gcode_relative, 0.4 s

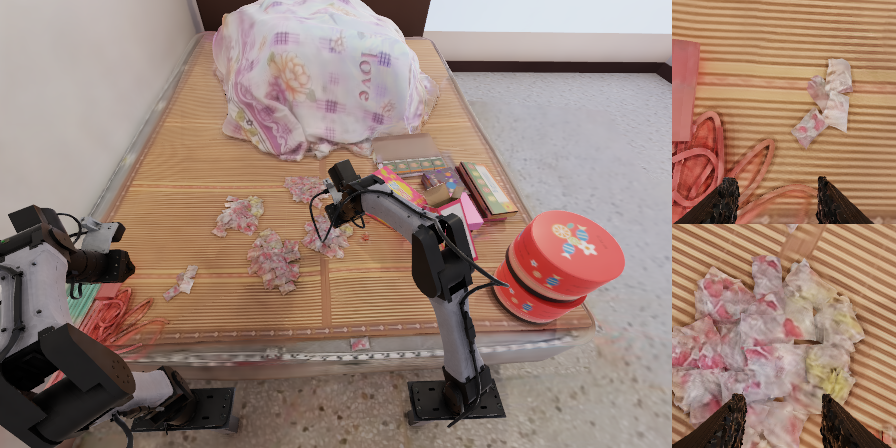R 478 -52 92, 40 20 -89, 44 -90 0, 39. L 259 458 182, 42 1 -91, 3 -100 0, 39. Camera -102 -9 801, 62 -4 -78, -3 -100 2

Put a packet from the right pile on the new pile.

T1 G91 G1 X1.4 Y2.1 Z-1.7 A-0.2 B0.1 C0.2 S38.9
T2 G91 G1 X0.0 Y0.0 Z0.0 A0.0 B0.0 C0.0 S39.1
